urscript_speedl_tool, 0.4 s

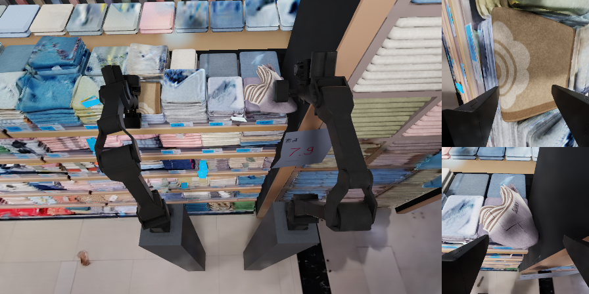R 241 587 549, -2 65 76, 100 -2 4, 86. L -320 743 614, -3 81 58, 0 -58 82, 59. Camera 872, 0 87 50, 100 0 0

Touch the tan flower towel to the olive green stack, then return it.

speedl(in_tool([0.000, 0.000, 0.000, 0.00, 0.00, 0.00]), a=5) # right
rq_move(1) # right
speedl(in_tool([0.006, -0.005, 0.013, 0.02, 0.00, -0.09]), a=5) # left
rq_move(78) # left
